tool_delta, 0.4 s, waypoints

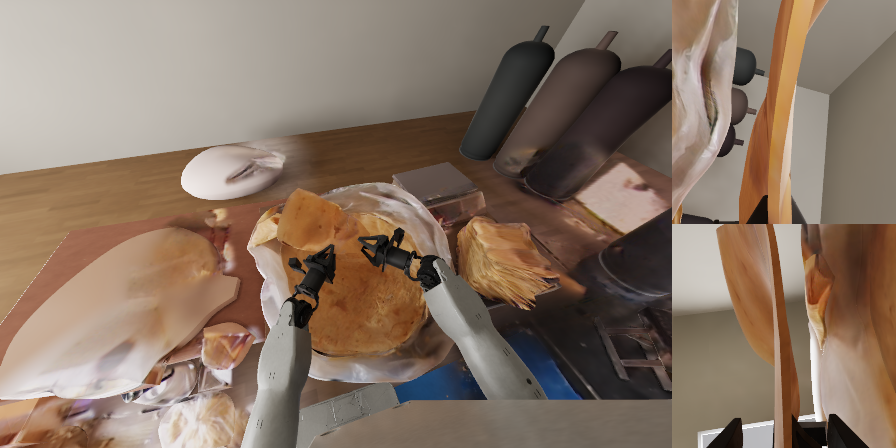R 82 556 381, -85 12 51, 6 99 -13, 38. L -13 559 366, 44 -8 90, -29 -96 5, 5. Base. Head -15 50. Camera 773, 0 77 64, 100 0 0

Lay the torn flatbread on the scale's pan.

R501498513501502500501 L500500500501500500496 B499500500
